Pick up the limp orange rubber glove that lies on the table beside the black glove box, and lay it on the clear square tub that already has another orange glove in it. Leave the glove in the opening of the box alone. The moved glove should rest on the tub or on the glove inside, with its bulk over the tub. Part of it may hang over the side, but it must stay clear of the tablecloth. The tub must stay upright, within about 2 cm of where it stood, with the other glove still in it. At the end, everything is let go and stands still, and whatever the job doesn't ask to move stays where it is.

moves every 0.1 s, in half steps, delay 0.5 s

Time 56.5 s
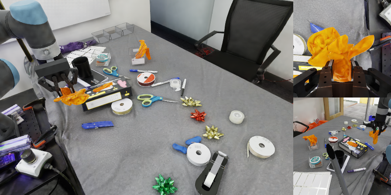C543 R416609379500600500412500452028

R520488508500494500490
R542474517500486500490
R573458531500476500490
R604444552500468500490
R633432574500458500490
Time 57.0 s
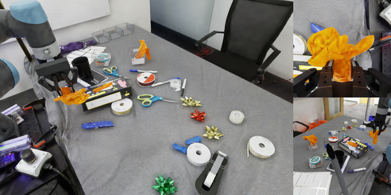C543 R416609379500600500412500452028

R657426601500450500490
R677426632500442500490
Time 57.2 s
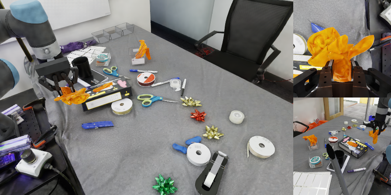C543 R418608380500600500413500450028

R688430664500436500490
R646450637500450500490
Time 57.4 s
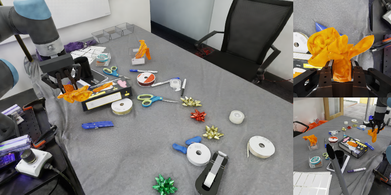C543 R422606382500600500415500447028

R648460664498448501490
R645470692498444501490
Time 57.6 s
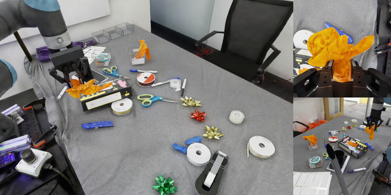C543 R430601386500600500420500439028

R650480735498436501490
R614490695500448500490
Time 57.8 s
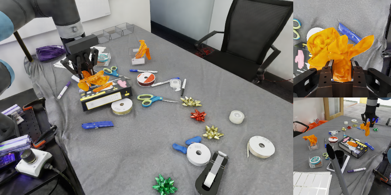C543 R441596394500600500429500430028

R605502724500446500490
R591516744501444502490
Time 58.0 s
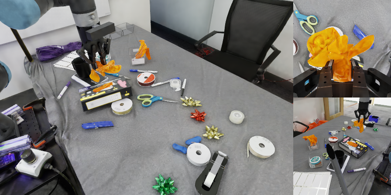C543 R453592406500600500439500421028

R566516697501456502490
R557528724501450502490
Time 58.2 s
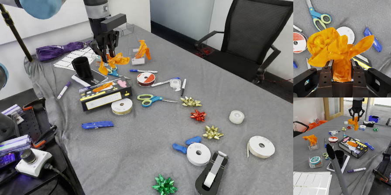C543 R460591415500600500446500416028

R541538740500448500490
R527550760500446500490
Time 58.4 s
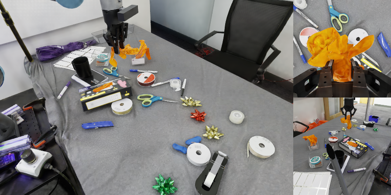C543 R467590428500600500457500410028

R514542707500458500490
R499548706500458500490
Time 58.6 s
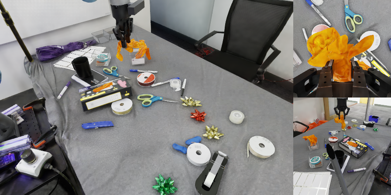C543 R473591442500600500467500406028

R488552693498462501490
R480554683498462501490
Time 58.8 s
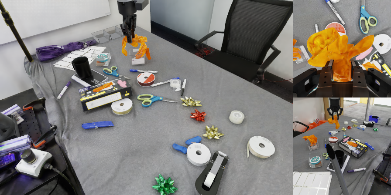C543 R476592454500600500476500403028

R476550664499468503490
R479542624501474502490
